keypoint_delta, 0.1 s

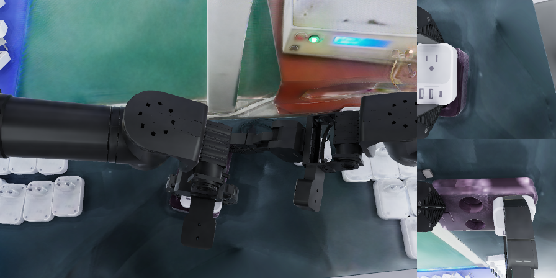R 44 703 229, -75 64 17, -62 -77 14, 0. L -12 710 120, 0 100 0, -99 1 17, 82. Camera 757, 0 95 32, 100 0 0

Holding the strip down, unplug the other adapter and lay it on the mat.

R500503499502502500502502500 L500500500541500493459500507
